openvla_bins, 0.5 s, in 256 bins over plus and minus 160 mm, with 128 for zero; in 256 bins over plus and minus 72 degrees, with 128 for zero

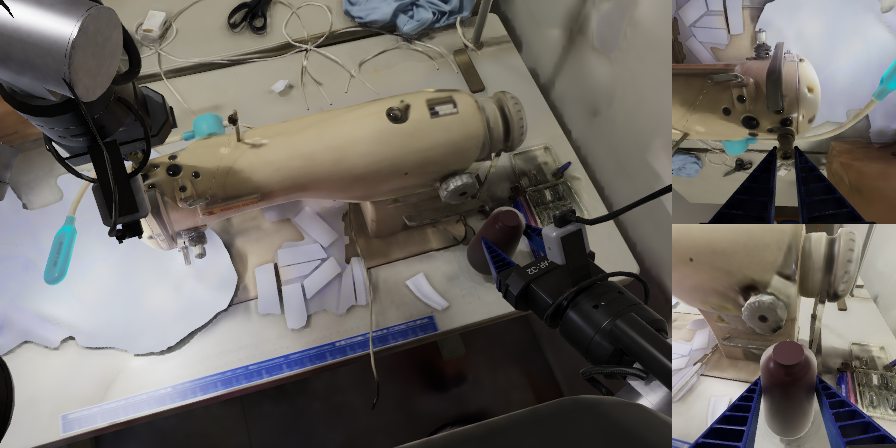R 225 13 802, -44 -58 69, 88 -42 21, 52. L -229 -79 677, -3 24 97, -96 27 -10, 19. Camera 824, 0 -45 -89

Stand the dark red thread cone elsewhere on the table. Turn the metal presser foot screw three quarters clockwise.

145 127 125 128 129 131 94 128 128 128 127 136 159 10
